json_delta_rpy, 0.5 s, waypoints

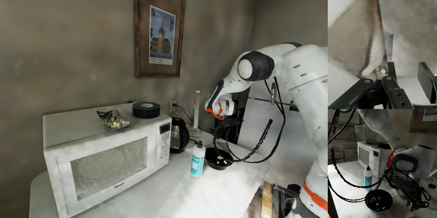R 441 -429 78, 1 -2 -100, 42 91 -1, 33. Camera 190 538 573, 59 -75 -30, -77 -64 5

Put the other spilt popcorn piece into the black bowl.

{"arm": {"position": {"x": 22.3, "y": -46.1, "z": -21.5}, "rotation": {"roll": 0.9, "pitch": 0.9, "yaw": -2.6}, "grip": 0.36}}
